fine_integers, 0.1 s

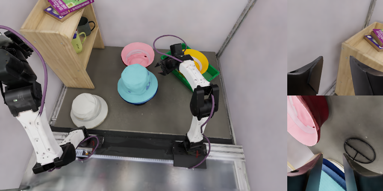R 447 -103 173, 47 37 -80, -61 -52 -59, 37. L 216 451 570, 73 66 19, 66 -75 9, 50. Camera -164 -47 958, 47 3 -88, 7 -100 0
44688,-10299,17298,-23067,10795,-3753,3734,21629,45069,57011,-15926,-6976,-19935,4980

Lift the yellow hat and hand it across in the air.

43584,-18284,21219,-20287,13759,-6460,4354,21656,45069,57010,-15929,-6989,-19945,5031
